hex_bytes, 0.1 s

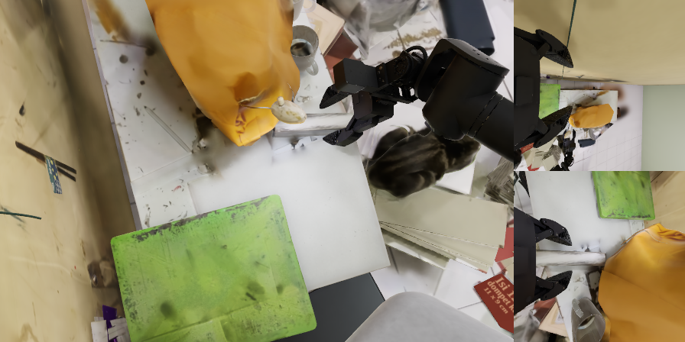R 138 988 361, -53 85 -3, -6 0 100, 64. L -293 369 159, -17 82 55, 95 0 30, 92. Camera 1029, 0 97 25, 100 0 0

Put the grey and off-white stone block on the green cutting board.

7FC805827800800800521800800800800800800000
